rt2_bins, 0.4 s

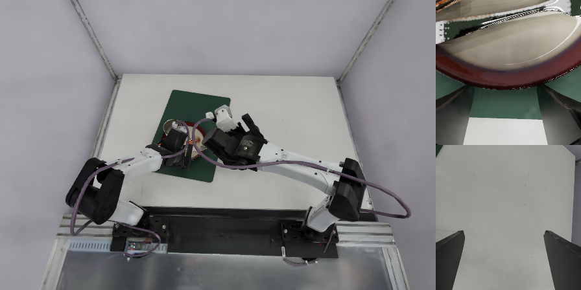R 278 -61 234, 89 -14 -44, 16 -80 57, 87. L 261 194 27, 50 -5 -86, -14 -99 -2, 65. Camera -166 15 950, 49 2 -87, 3 -100 -1

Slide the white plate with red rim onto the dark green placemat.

0 128 128 128 128 128 128 0 144 126 127 128 129 127 65
